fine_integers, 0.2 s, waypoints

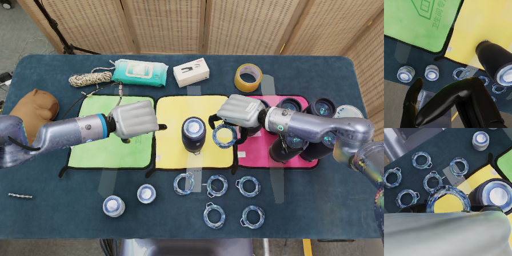R 461 -108 208, -40 24 -88, 55 84 -2, 68, tips -10 88 128, -20 143 143, -27 81 91, -40 84 74, -56 80 64. L 453 118 220, -19 -8 -98, 39 -92 -1, 87, tips 21 76 136, 32 148 144, 34 79 85, 49 83 74, 61 81 59. Camera 229 -18 865, 35 1 -94, 3 -100 0
46098,-10787,20779,-7675,-25501,-1677,6789,-981,8776,12827,-2009,14287,14301,-2655,8106,9064,-3992,8356,7438,-5593,7961,6446,45286,11829,22044,30255,6191,-3218,8654,2135,7599,13592,3244,14848,14369,3390,7884,8489,4889,8261,7444,6111,8134,5898

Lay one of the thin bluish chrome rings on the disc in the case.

46617,-10687,20779,-7703,-25490,-1688,5561,-990,8723,12876,-2010,14285,14301,-2655,8106,9064,-3991,8356,7438,-5593,7961,6446,45290,11810,22055,30244,6200,-3224,9348,2131,7633,13571,3253,14811,14372,3390,7884,8489,4889,8261,7444,6111,8134,5898
